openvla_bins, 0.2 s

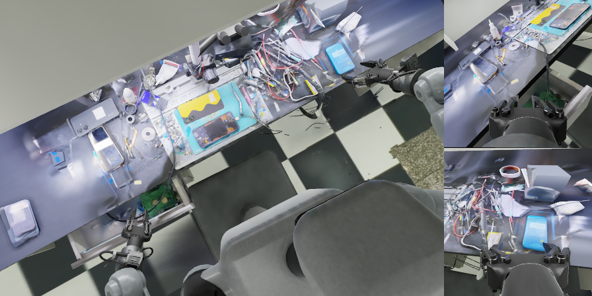R 458 -272 1099, -41 -34 85, 80 -58 16, 89. L -277 213 1072, -7 -59 80, 92 27 28, 32. Camera 1144, 0 -13 -99

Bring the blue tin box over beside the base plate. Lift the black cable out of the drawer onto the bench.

129 122 133 124 135 136 255 128 133 132 123 120 140 91
